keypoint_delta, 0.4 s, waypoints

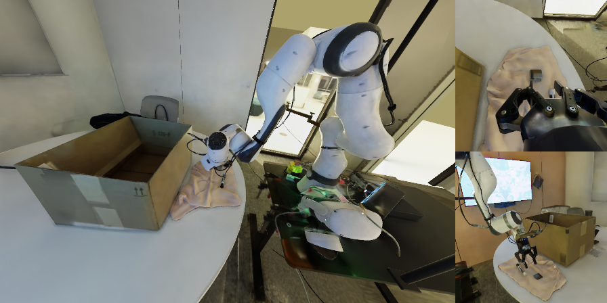R 22 484 610, 9 80 60, 99 -2 -12, 58. Camera 553, 7 53 85, 99 -14 0

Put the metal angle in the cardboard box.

R496499534487503493496506498
